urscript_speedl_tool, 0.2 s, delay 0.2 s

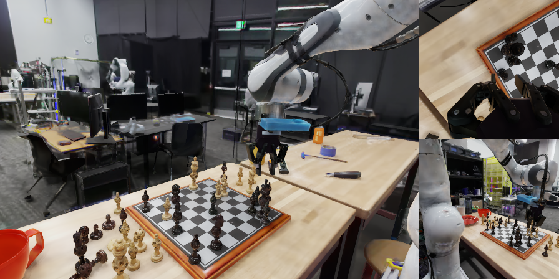R 192 278 684, 1 99 -15, -98 -2 -21, 40. Camera 420, 1 25 97, 100 -4 0

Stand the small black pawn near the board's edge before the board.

speedl(in_tool([0.003, -0.002, 0.000, 0.00, -0.02, 0.04]), a=5)
rq_move(128)
